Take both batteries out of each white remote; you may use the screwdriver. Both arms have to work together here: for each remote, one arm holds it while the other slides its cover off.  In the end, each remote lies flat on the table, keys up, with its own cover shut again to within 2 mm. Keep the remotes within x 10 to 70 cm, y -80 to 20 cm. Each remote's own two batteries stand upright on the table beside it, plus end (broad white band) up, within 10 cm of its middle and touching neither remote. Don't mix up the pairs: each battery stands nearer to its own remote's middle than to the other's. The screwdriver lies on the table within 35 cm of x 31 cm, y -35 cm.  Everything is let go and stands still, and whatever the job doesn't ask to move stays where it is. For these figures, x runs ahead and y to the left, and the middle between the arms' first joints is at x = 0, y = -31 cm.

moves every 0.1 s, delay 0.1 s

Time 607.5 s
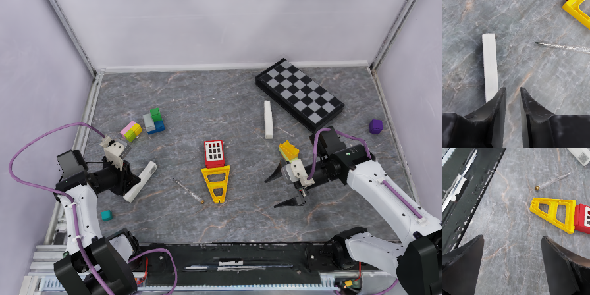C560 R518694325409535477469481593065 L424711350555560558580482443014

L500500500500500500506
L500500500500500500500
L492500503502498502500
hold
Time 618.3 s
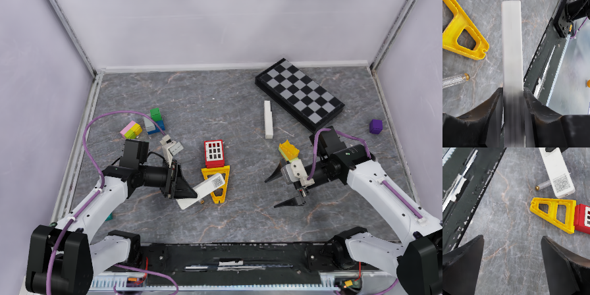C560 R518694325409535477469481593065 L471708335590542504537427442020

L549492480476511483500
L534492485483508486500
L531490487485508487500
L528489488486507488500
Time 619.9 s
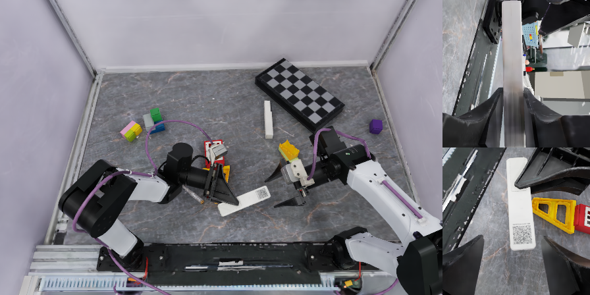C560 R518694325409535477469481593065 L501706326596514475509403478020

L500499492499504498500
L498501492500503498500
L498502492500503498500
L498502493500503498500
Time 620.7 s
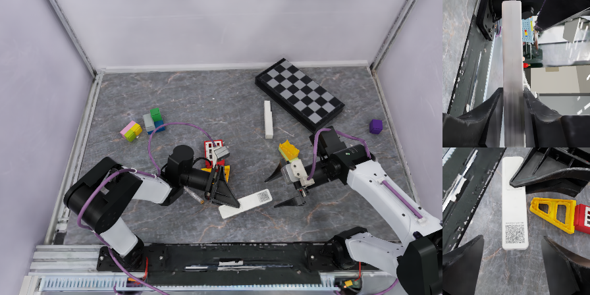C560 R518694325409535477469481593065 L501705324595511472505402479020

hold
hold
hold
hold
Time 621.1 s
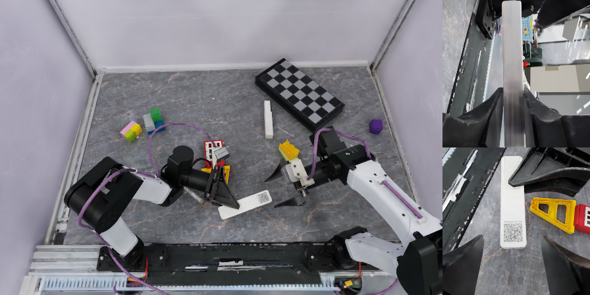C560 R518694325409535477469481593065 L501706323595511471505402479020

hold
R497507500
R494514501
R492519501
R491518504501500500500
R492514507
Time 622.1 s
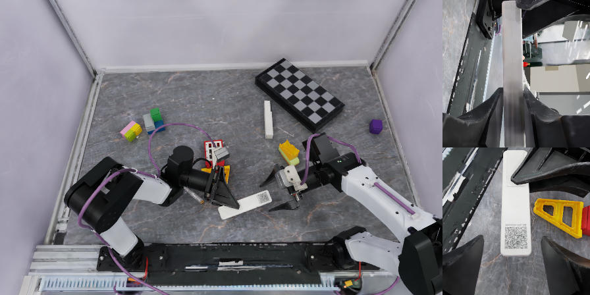C560 R515700325409534475467481593065 L501706323595511471505402479020

R496512505
R495511505501500500500
R496509505
R497506504
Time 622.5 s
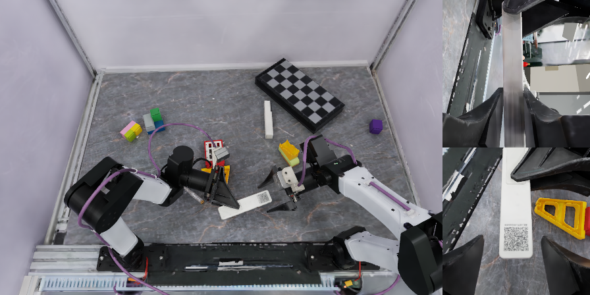C560 R514703325410534474467481592065 L501706323595511471505402479020

R499503503
R499502502
R500502502
R500502502
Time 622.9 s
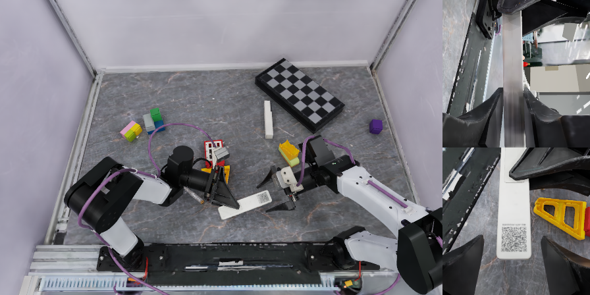C560 R514704325409534474467481592065 L501706323595511471505402480020

R500502502
hold
hold
hold
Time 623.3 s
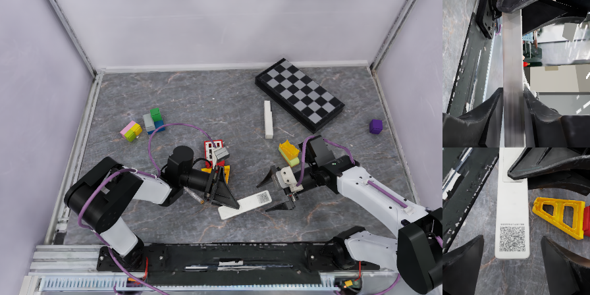C560 R514704326409534475467480592065 L501706323595511471505402480020

hold
hold
hold
R500500499500500499460
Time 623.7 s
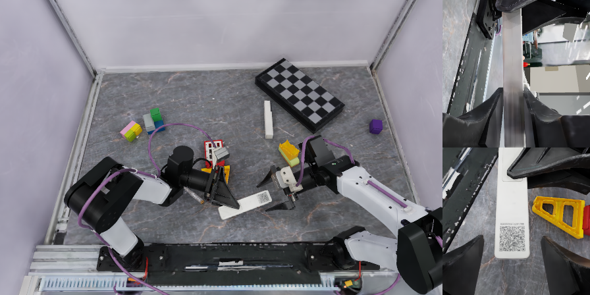C560 R514705326409534475467480592065 L501706323595511471505402480020

R500500499500500500460
R500500499500500500460
R500499500500500500475
R500499500500500500475
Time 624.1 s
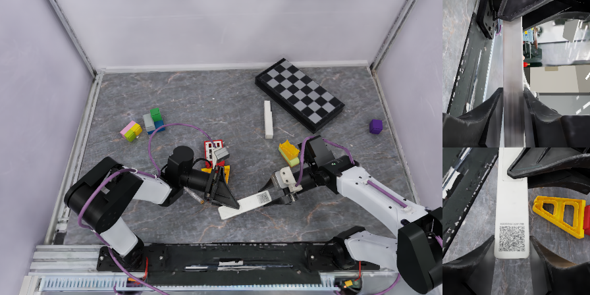C560 R514705326410535475467480592036 L501706323595511471505402480020

R500499499500500500475
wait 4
R502502502501501498490 L498502496508502503500
R504506505501503496490 L497504491515505505500
R507508507501504495490 L494504487512506505500
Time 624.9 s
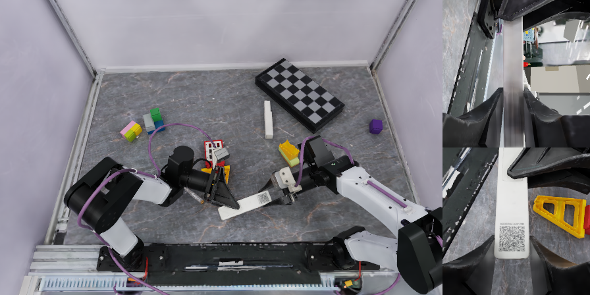C560 R514705326410536475466480592036 L501706323595513471507403479020

R509510510501506494490 L493504485508508503500
R512513511500508491490 L491505481502510502500
R515516513499509489490 L488505476498512501500
R517517515500510488490 L486504473496513500500
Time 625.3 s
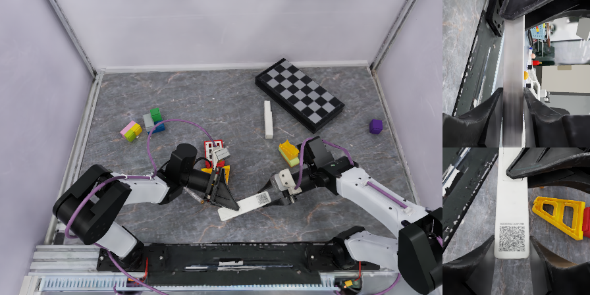C560 R513705326410536475465478591036 L501707323594519472511404473021

R519519517500512486490 L483504469493514500500
R518519517500511487490 L482503468493514500500
R518518517500511487490 L481503468493514500500
R518518517500511487490 L480503468493514500500
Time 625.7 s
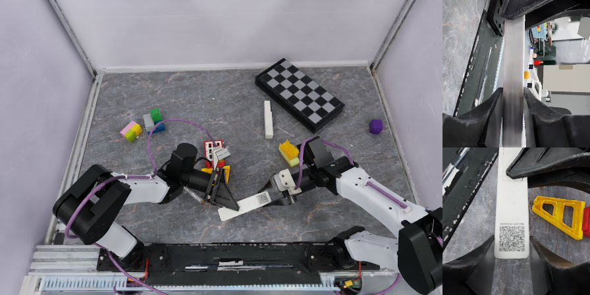C560 R513705326410536475465477591036 L501707323594519472511405472021

R519518517500512487490 L479503467493514499500
R519519517500512487490 L478503467492514499500
R519519517499512487490 L477503467492514499500
R519519517499512487490 L476502467492514499500
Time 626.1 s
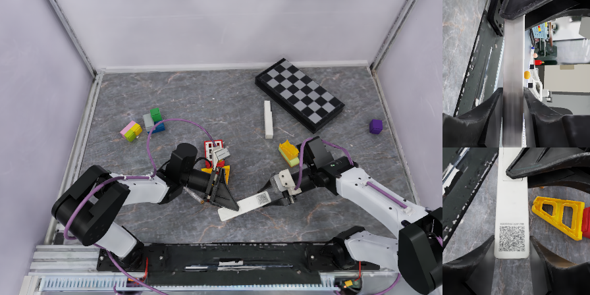C560 R513705326410536475465477591036 L500707323594520472511405471021

R519518517499512487490 L475501466492514499500
R519519517499512486490 L475502465492514499500
R520519517499512486490 L474502465491514499500
R520520517499512486490 L474502465491514498500
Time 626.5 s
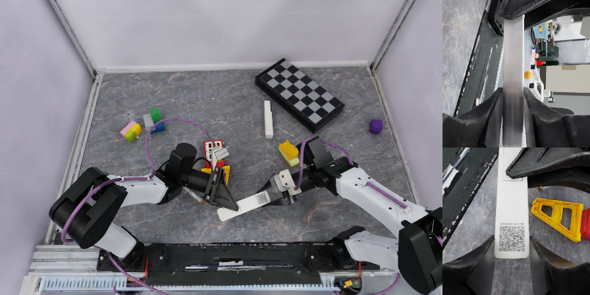C560 R513705326410535474465476590036 L500706322594520473512405470021

R521520517498513486490 L474502465491514498500
R521521517498513485490 L473502465490514499500
R522521517498513485490 L472503464490515499500
R522521516497513485490 L472503464489515499500
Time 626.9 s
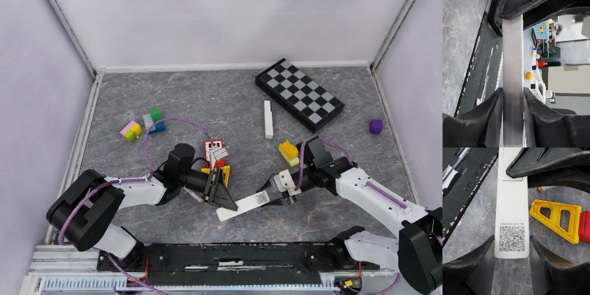C560 R512705326410535474464474590036 L499706323594520474511406468021

R523522516497514484490 L471503463488515499500
R524522515496514484490 L472504463487515499500
R524523515496514484490 L472504462487515499500
R525523515495514484490 L473505462486515500500
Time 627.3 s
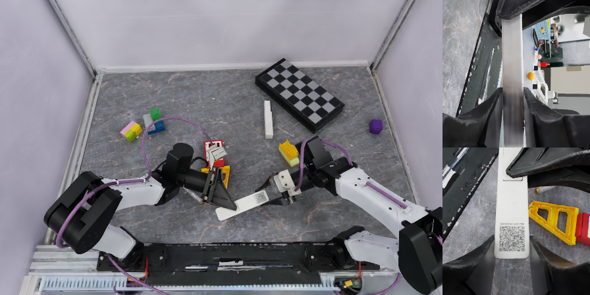C560 R512704326410535474464473589036 L499705323595520474511406466021

R525523515495514484490 L473505462486515500500
R525523515495514484490 L473505462486515500500
R525523515495514484490 L474505462486515500500
R525523515495514484490 L474505462486515500500
R525523515495514484490 L474505463486515500500
R525523515495514484490 L473505463486515500500
R525523515495514484490 L472504462486515500500
R525523515495514484490 L472504462486515500500
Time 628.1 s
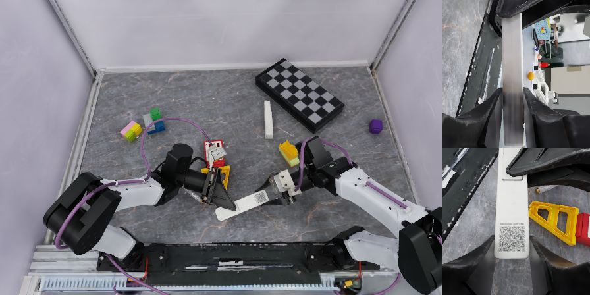C560 R512704326410535474464473589036 L499705323595520475511407466021

R525523515495514484490 L471504462486515499500
R524522515496514484490 L473503463486515499500
R523521516496513485490 L475502464487515499500
R523520516497513485490 L475502465487515499500
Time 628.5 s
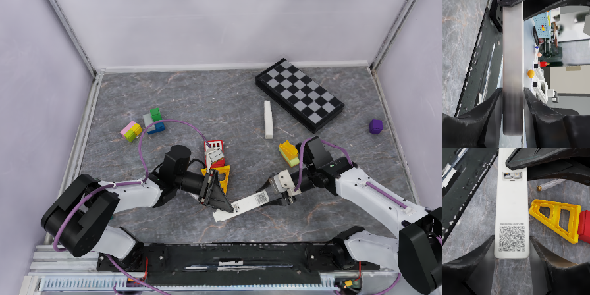C560 R512705326410536474464474590036 L497706321594521474511406467021

R523520516497513485490 L476502465487515499500
R523520516496513485490 L476502465486515499500
R523520516496514485490 L476502465486515499500
R523520516496513485490 L476502465486514499500
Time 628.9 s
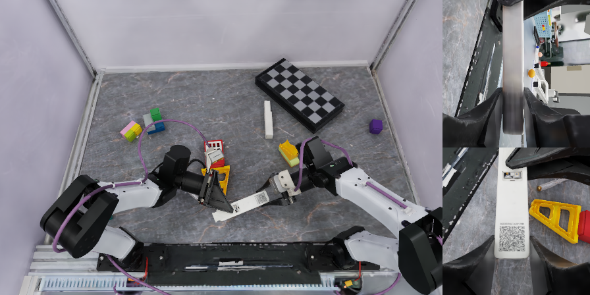C560 R512705326410536474464474590036 L496706321594521474511406467021

R523520516496513485490 L477502465486514499500
R523520516496513485490 L477502465486514499500
R523520516496513485490 L477501466486514499500
R523520516496513485490 L476501466486514499500
R522520516497513485490 L475501465486514499500
R522520516497513485490 L474501465486514499500
R523520516496513485490 L474501464486514499500
R523521515496514485490 L474501464486514498500
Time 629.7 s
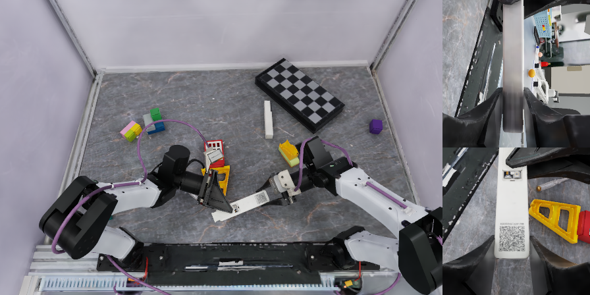C560 R512705326410536475464474590036 L496706321594521474512407466021

R523521515496514485490 L473502463486515498500
R523521515496514485490 L473501464486514498500
R523521515496513485490 L474500464486514498500
R523521514496513485490 L474501463486515498500
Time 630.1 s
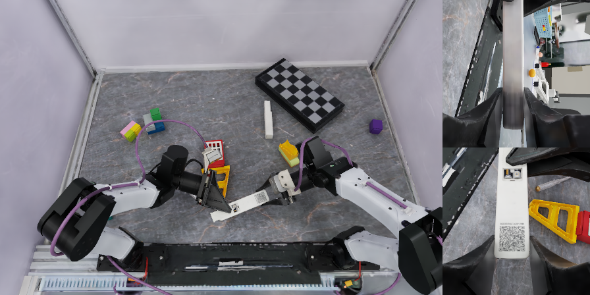C560 R512705326410535475464473589036 L495706322595521475512407466021

R524522514495513485490 L476501463486515498500
R524522514495514485490 L476501464485515498500
R523521514495513485490 L476502463485515499500
R523521514495513485490 L477501464485515499500
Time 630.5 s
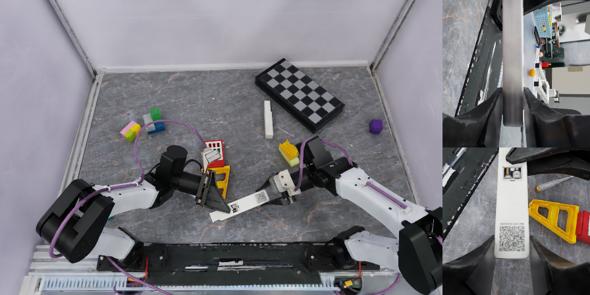C560 R512705326410535475464473590036 L494706321595521475511407466021

R523521514495513485490 L477502463485515499500
R523521514496513485490 L477502464485514499500
R523521514496513485490 L477502464485514499500
R519518512496511487490 L481501470488512499490
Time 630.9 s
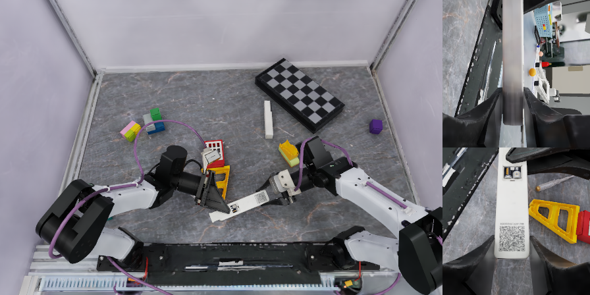C560 R512705326410535475464473590036 L494706321594521475511407466021

R516514510497509490490 L486501476490510499490
R512511507498507492490 L490501482493508499490
R508507505499505495490 L493500488496505499490
R505504503499503497490 L497500494498503499490
R501501501500501500490 L501500499501501499490
R501501501 L501501499501501499526
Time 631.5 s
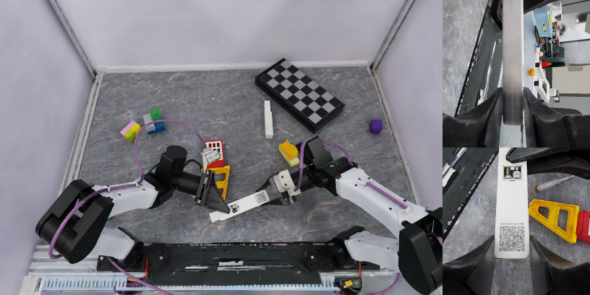C560 R512705326410536475464473590036 L494706321594521475511407466021

R502502501 L500501500501501499526
R502501502 L500500500501501499521
R501499502
R501499502
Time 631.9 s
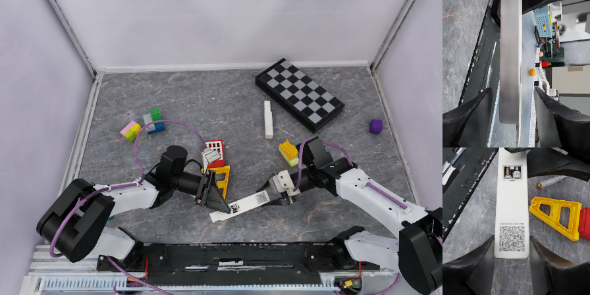C560 R513706326410537476465475590036 L494706321594521475511407466046

R501498502
R501498502
R500498501 L492495510
R500498501 L484491522
L481489527
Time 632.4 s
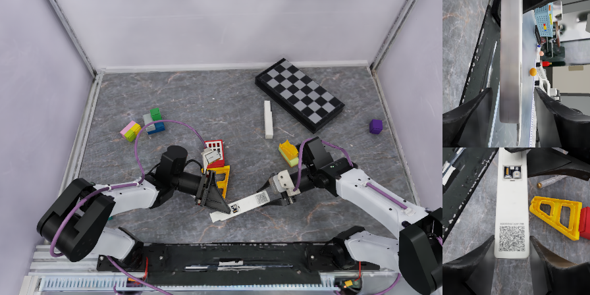C560 R513706326410537476465475590036 L494707322594521475512407465046

L482487528502502499500
L489495513507506502500
L495500505513508505500
R508507503497502500490 L502504500518509506500
